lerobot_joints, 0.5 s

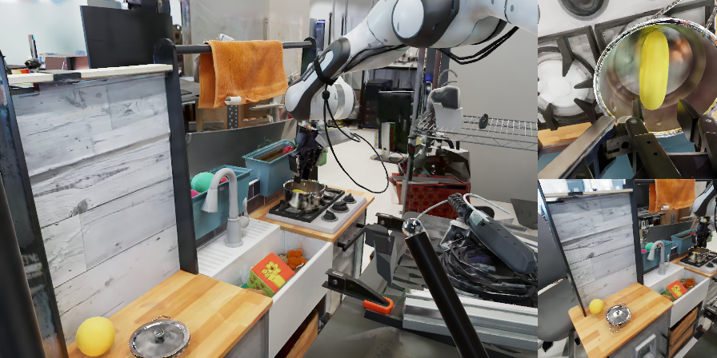R joints -28 68 -3 -63 9 143 -25, 696 -394 226, 18 -5 -98, 17 98 -2, 39. Camera 119 684 638, 51 -80 -32, -84 -54 0
{"j1.pos": -28.4, "j2.pos": 67.7, "j3.pos": -2.6, "j4.pos": -62.9, "j5.pos": 8.6, "j6.pos": 142.6, "j7.pos": -25.3, "grip.pos": 44}

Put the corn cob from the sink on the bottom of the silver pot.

{"j1.pos": -28.2, "j2.pos": 55.3, "j3.pos": -2.8, "j4.pos": -76.7, "j5.pos": 8.3, "j6.pos": 142.8, "j7.pos": -25.9, "grip.pos": 44}
